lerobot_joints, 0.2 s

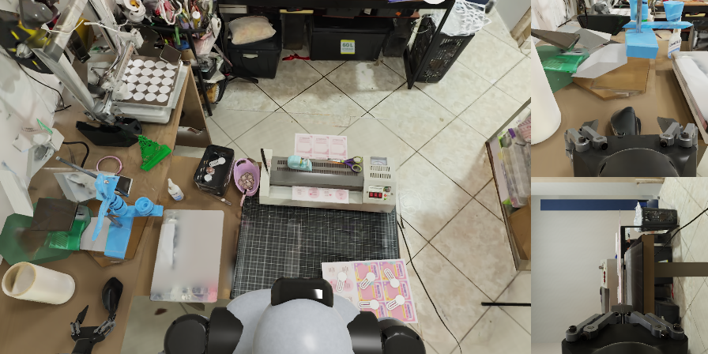R joints -134 74 22 95 113 11 -76, 78 -290 34, 99 -14 0, 0 0 -100, 1. L joints 150 -69 -83 -102 -57 -14 37, 100 589 102, 86 6 -51, 8 -100 0, 85. Camera -16 42 1273, 45 3 -89, 2 -100 -2
{"right_j1.pos": -133.9, "right_j2.pos": 73.9, "right_j3.pos": 21.9, "right_j4.pos": 94.6, "right_j5.pos": 112.6, "right_j6.pos": 10.6, "right_j7.pos": -75.8, "right_grip.pos": 2, "left_j1.pos": 149.8, "left_j2.pos": -69.5, "left_j3.pos": -82.6, "left_j4.pos": -102.4, "left_j5.pos": -56.5, "left_j6.pos": -13.7, "left_j7.pos": 36.9, "left_grip.pos": 95}

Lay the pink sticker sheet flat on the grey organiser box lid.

{"right_j1.pos": -137.4, "right_j2.pos": 68.9, "right_j3.pos": 23.2, "right_j4.pos": 101.0, "right_j5.pos": 111.3, "right_j6.pos": 10.1, "right_j7.pos": -72.6, "right_grip.pos": 0, "left_j1.pos": 149.8, "left_j2.pos": -69.5, "left_j3.pos": -82.6, "left_j4.pos": -102.4, "left_j5.pos": -56.5, "left_j6.pos": -13.7, "left_j7.pos": 36.9, "left_grip.pos": 96}
